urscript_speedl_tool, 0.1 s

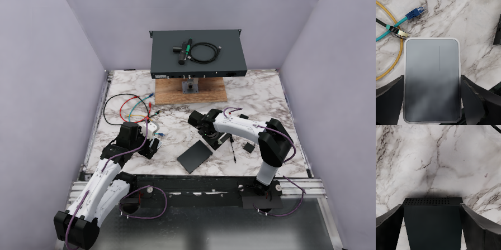R 114 862 395, 28 92 27, 64 4 -77, 72. L -180 824 352, 43 72 55, 79 -1 -61, 70. Camera 933, 0 87 49, 100 0 0

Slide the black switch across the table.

speedl(in_tool([-0.044, 0.017, -0.028, 0.38, 0.06, -0.64]), a=5) # right
rq_move(50) # right
speedl(in_tool([0.000, 0.000, 0.000, 0.00, 0.00, 0.00]), a=5) # left
rq_move(92) # left
